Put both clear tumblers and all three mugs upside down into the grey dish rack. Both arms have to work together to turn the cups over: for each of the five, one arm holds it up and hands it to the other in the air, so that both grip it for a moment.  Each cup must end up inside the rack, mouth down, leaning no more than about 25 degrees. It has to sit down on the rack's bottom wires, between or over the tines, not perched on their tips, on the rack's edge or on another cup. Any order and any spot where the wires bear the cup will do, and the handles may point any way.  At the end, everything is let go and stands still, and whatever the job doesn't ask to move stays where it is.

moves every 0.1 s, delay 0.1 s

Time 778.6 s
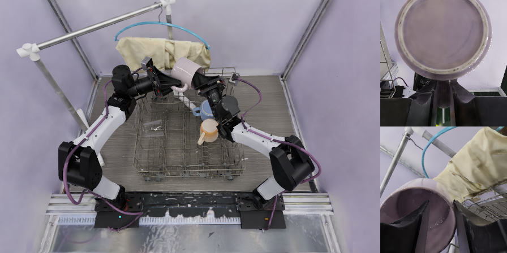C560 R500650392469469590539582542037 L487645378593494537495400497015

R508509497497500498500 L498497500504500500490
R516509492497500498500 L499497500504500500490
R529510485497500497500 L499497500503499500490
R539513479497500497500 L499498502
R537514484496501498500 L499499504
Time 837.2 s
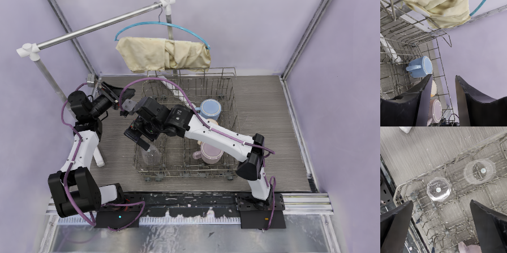C560 R456678340436570531542498591087 L439662381562498578530408474035

hold
hold
hold
hold
hold
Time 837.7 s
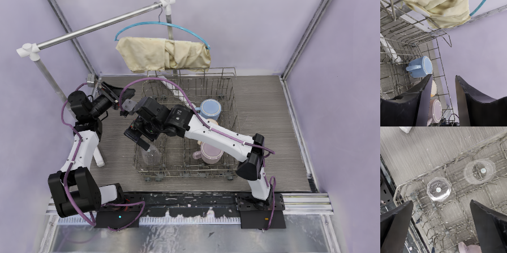C560 R456678340436570531542498591087 L439662381562498578530408474035

hold
hold
hold
hold
hold
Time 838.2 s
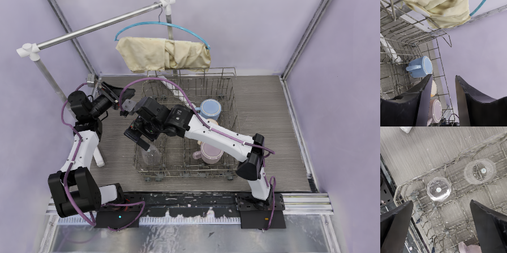C560 R456678340436570531542498591087 L439662381562498578530408474035

done
